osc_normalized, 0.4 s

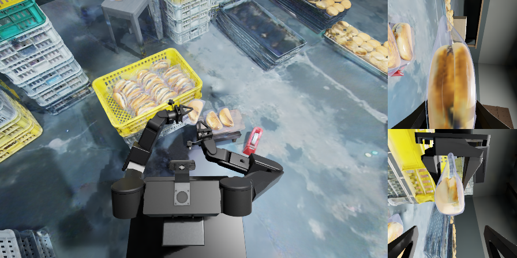R 394 -80 477, 95 32 -5, 9 -11 99, 75. L 494 -32 472, 34 -93 -17, 7 -16 99, 43. Camera -126 -44 1445, 46 0 -89, -1 -100 0

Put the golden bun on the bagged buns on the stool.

[0.003, 0.002, 0.002, 0.000, 0.000, 0.000, -0.53, -0.021, -0.067, -0.014, -0.048, 0.014, -0.030, 0.17]
